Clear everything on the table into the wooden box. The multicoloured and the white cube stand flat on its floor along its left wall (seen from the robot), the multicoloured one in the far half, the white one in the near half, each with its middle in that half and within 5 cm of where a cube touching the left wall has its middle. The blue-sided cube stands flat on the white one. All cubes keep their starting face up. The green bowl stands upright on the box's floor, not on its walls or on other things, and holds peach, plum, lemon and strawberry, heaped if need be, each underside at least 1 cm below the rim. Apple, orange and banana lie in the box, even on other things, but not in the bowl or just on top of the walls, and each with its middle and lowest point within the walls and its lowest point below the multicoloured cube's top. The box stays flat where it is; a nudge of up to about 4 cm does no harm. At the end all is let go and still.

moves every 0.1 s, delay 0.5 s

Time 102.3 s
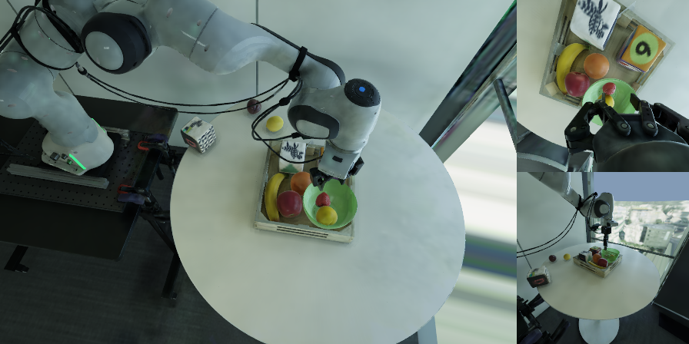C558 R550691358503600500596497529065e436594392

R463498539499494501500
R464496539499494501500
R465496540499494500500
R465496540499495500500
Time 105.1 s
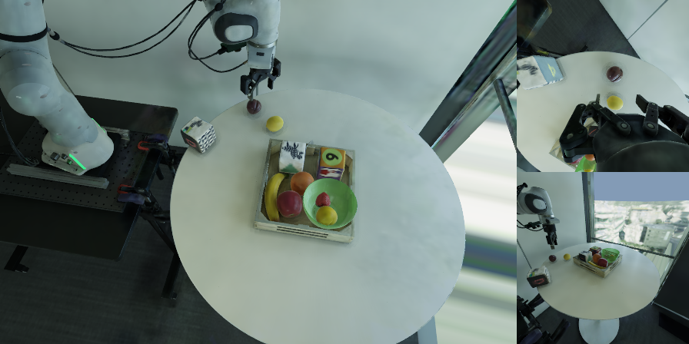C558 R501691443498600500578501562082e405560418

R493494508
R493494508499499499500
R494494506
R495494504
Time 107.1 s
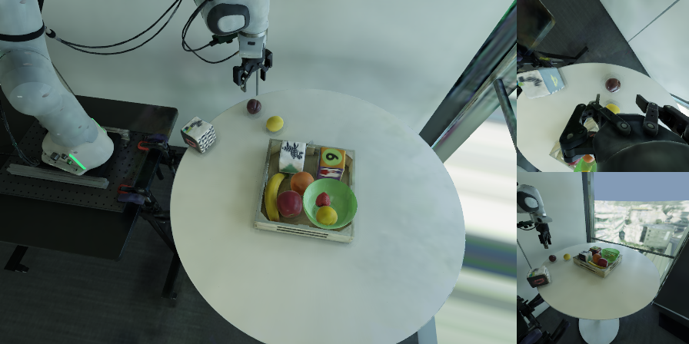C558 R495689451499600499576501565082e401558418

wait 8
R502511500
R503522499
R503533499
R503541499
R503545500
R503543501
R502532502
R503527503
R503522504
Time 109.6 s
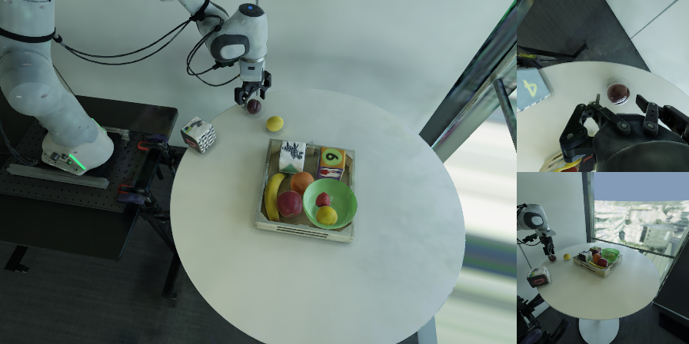C558 R495711449500600497576502565082e411567423

R502510503
R503507504
R503504504
R503503504
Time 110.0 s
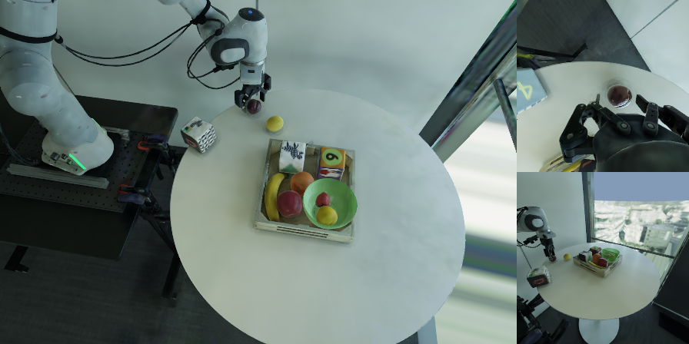C558 R495713449500600497576502565082e413568424

R503503504503499501460
R503503504503499501460
R503503503502500500460
R503502501501500500460
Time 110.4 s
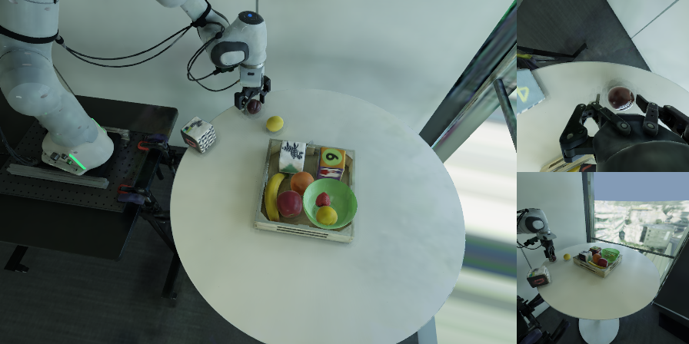C558 R495715449500600497576502565082e414569424

R501502501500500500460
R500502501500500500460
R500502500500500500460
R499502500500500500460
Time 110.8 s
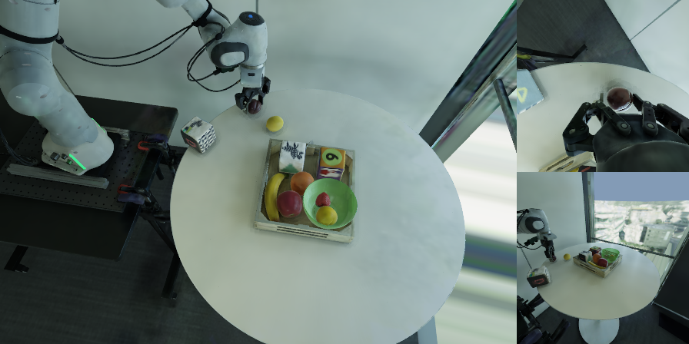C558 R495716450500600499576501565063e414570424

hold
hold
hold
hold
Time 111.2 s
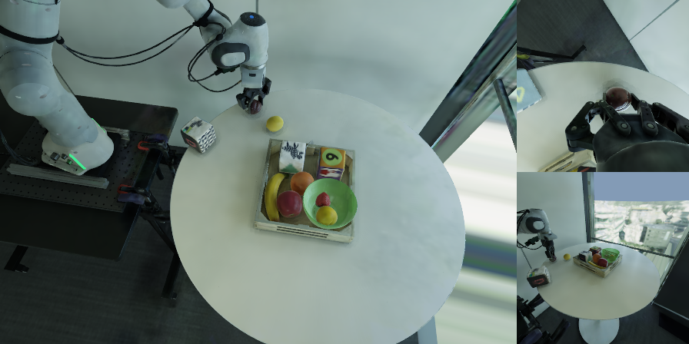C558 R496716450500600500576500565057e414570424

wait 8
R499488500
R499474500
R500452499
R499431498
R500421487499499502490
R501419475498498502490
R504435463498497502490
R506452455497496502490
R509470450497496502490
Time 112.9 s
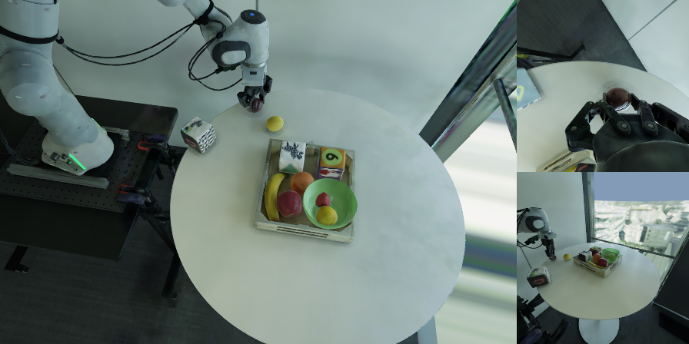C558 R497712451501600501576499565057e413569423

R511481449497496502490
R512486450497496502490
R513487452497496502490
R514488454497496502490
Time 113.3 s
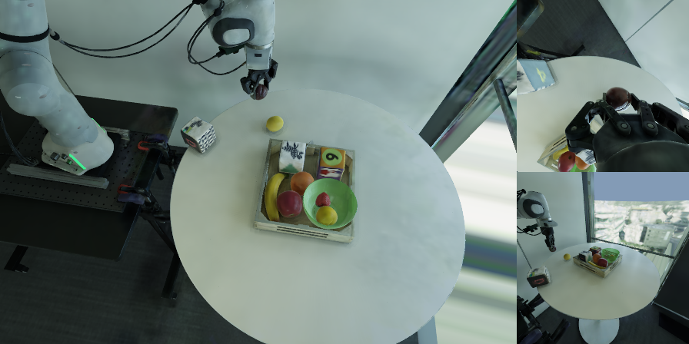C558 R501694447501600502575498566057e406561418

R516489455498496502490
R517491455498496503490
R517491455498496503490
R518491455498497503490
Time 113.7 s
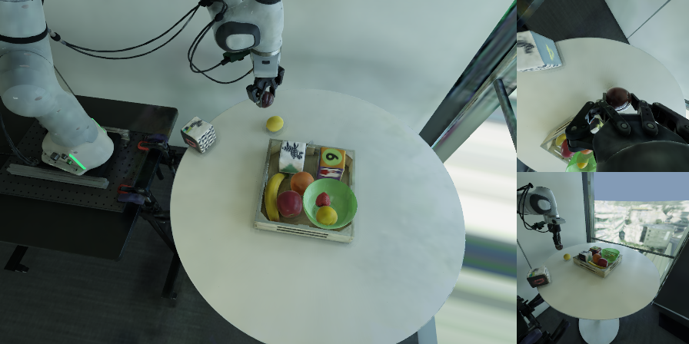C558 R506690433502600502573498569057e406560414

R518491456499497503490
R518491457499497503490
R518491458499497503490
R519491458499497503490
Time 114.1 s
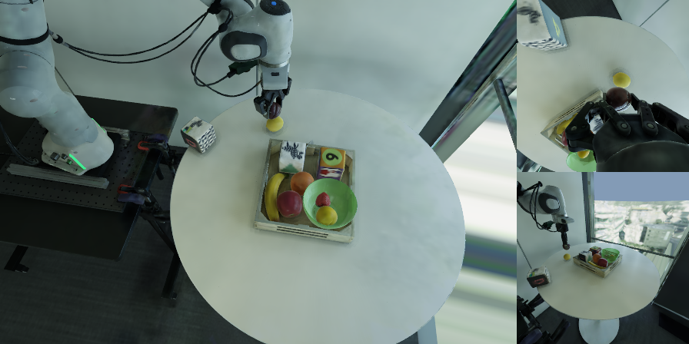C558 R512689420502600501570498571057e409561410

R519491458500497503490
R519491458500497503490
R519491458500497502490
R519491458500497502490
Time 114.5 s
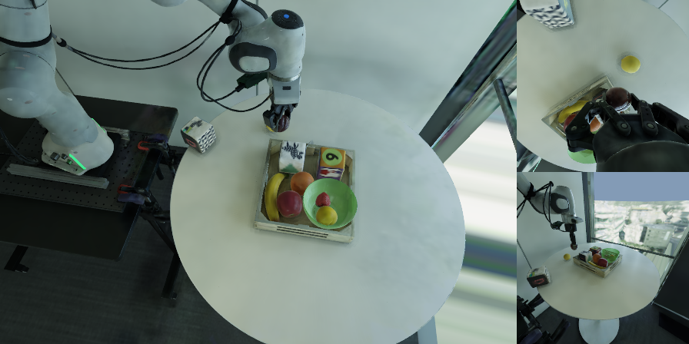C558 R518689406502600500568499574057e412563407

R519491458499497503490
R519490458499497503490
R520490458500497503490
R521490458500497503490
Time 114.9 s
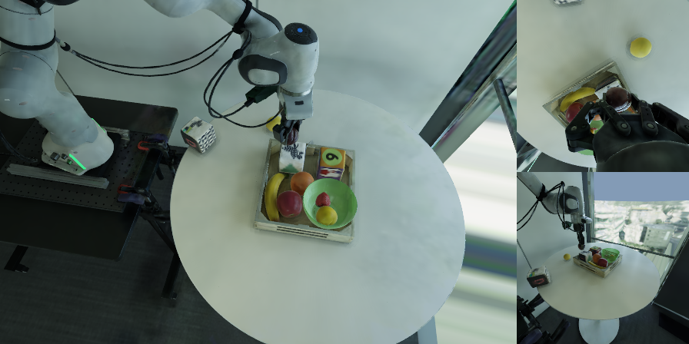C558 R524688394502600500565499576057e417567403

R521491458500497503490
R521491458500497502490
R521491458500497502490
R521491458500497502490
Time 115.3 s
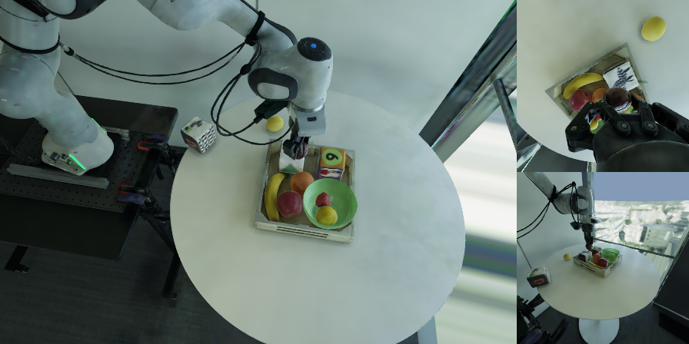C558 R530688381502600500563499578057e421571399

R522491459500497503490
R522497460500497503490
R522503462499497502490
R518514471499498502490
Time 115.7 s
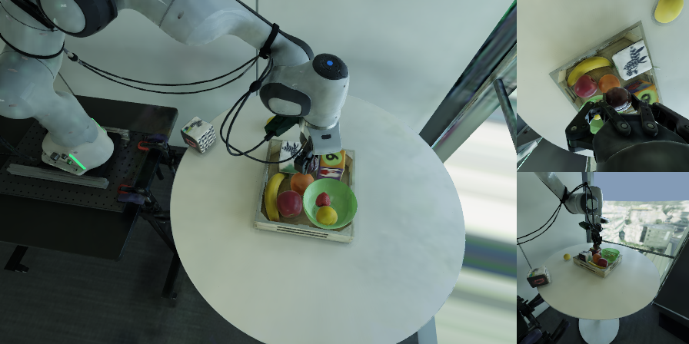C558 R536688368502600500560499580057e426577394

R513521480
R508515490
R505514496
R504510499
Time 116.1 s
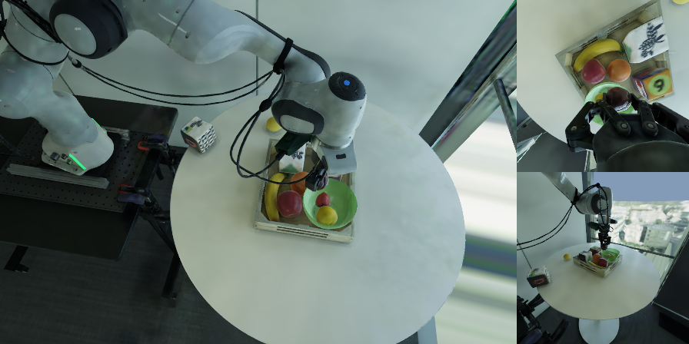C558 R541688355501600500558499582057e430584388

R503508499
R502505499
R502503498
R502500498
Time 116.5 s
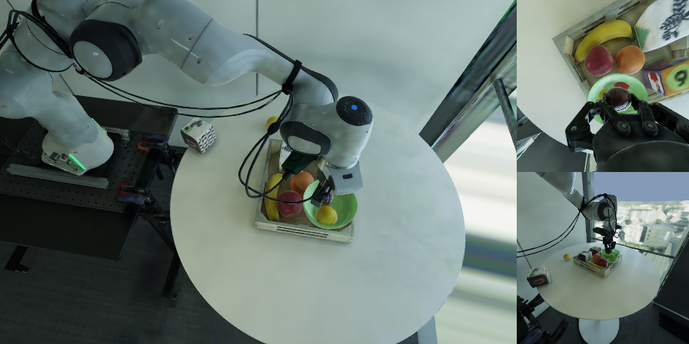C558 R545697349500600500557500582057e435593385

R501499498
R501499497
R500501498
R498504499
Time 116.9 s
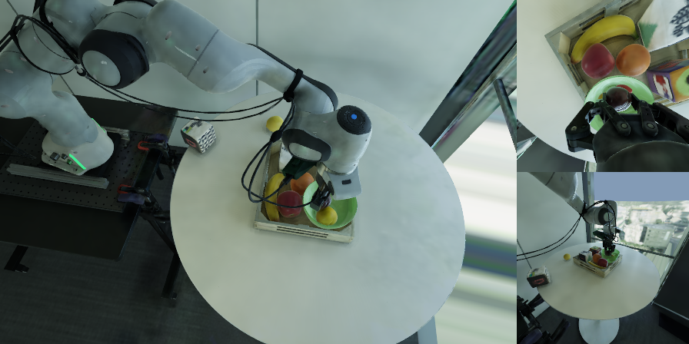C558 R545703349499600500557501582057e436597384

R498503500
R498503500
R498503500
R498503500
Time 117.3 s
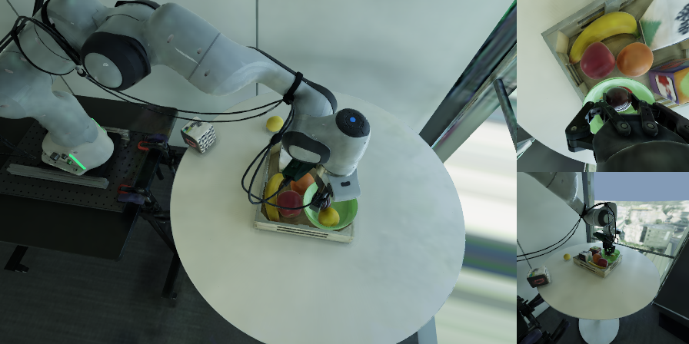C558 R545704349499600500557501582057e437598384

R498503500
R498503500
R498503500
R498503500
R498503500
R498502500500500500514
R498502500500500500512
R497489501500500500512
R497474502500500500506
R494456511
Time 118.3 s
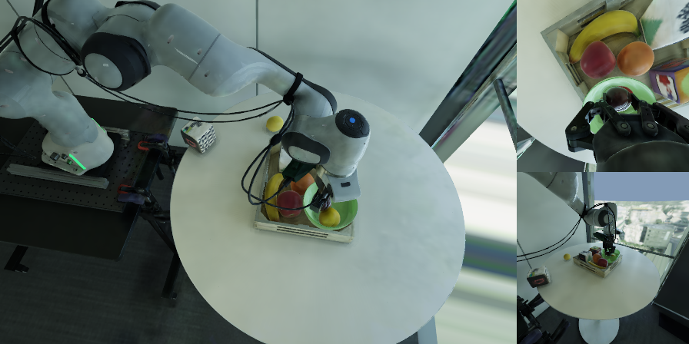C558 R545704349500600500557500582057e437598384

R490444521499499500500
R482447532499499501519
R473455541499499503519
R467468544499499504516
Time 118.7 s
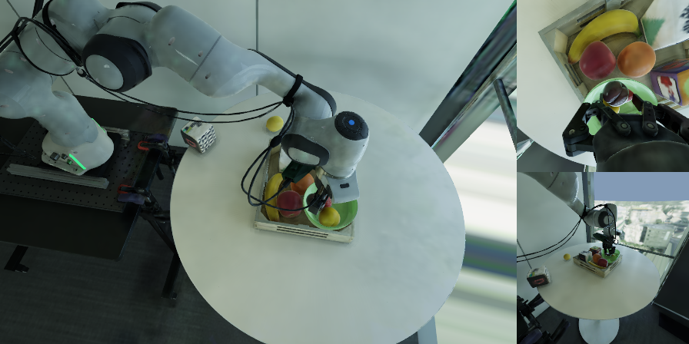C558 R545706349499600500557500582069e437598384

R464478544499500504506
R464483541498501503500
R466486539497501502500
R467485539497501501500
